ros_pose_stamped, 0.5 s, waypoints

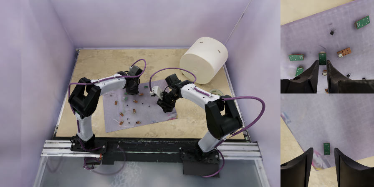R 251 -114 48, -3 46 -88, 98 -18 -13, 40. L 349 86 32, 39 -6 -92, -2 -100 5, 13. Camera -139 -23 915, 48 7 -87, 8 -100 -3
right_pose: {position: {x: 0.2510, y: -0.1142, z: 0.0476}, orientation: {x: -0.755, y: -0.611, z: -0.137, w: 0.197}}
right_gripper: {position: 0.0396}
left_pose: {position: {x: 0.3494, y: 0.0860, z: 0.0323}, orientation: {x: 0.979, y: -0.003, z: 0.201, w: 0.028}}
left_gripper: {position: 0.0127}

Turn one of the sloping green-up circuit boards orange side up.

right_pose: {position: {x: 0.2554, y: -0.1178, z: 0.0316}, orientation: {x: -0.725, y: -0.662, z: -0.144, w: 0.121}}
right_gripper: {position: 0.0398}
left_pose: {position: {x: 0.3469, y: 0.0918, z: 0.0203}, orientation: {x: 0.982, y: -0.001, z: 0.188, w: -0.004}}
left_gripper: {position: 0.0000}
